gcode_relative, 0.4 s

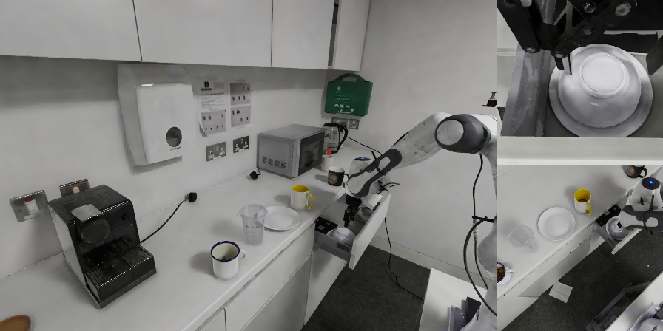R 505 -326 -87, 3 1 -100, 0 -100 -1, 78. Camera 228 773 601, 61 -71 -35, -76 -65 0

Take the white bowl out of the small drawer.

G91 G1 X4.0 Y-0.7 Z-0.3 A0.1 B0.1 C0.0 S78.3
